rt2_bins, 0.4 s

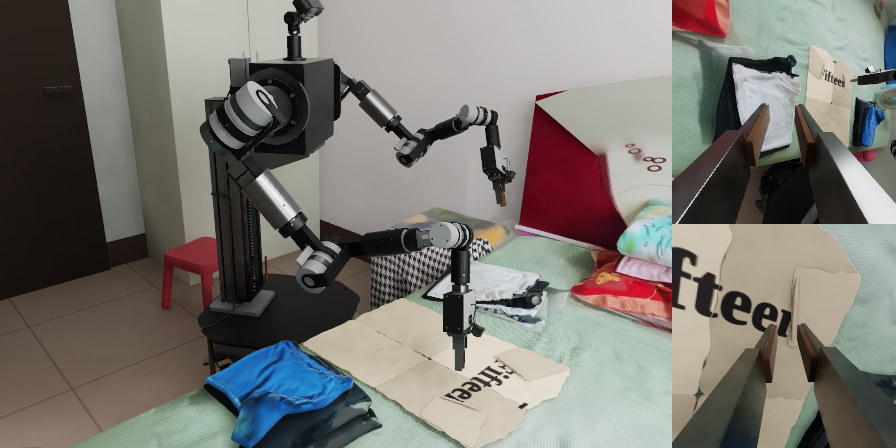R 621 -533 84, 8 -36 -93, -22 -92 33, 18. L 715 79 291, 17 -59 -79, -43 -76 48, 22. Base. Camera 595 -1600 798, -22 91 -34, 97 24 0

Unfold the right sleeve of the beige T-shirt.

0 145 106 108 141 128 116 197 128 128 128 128 128 128 180 128 128 128
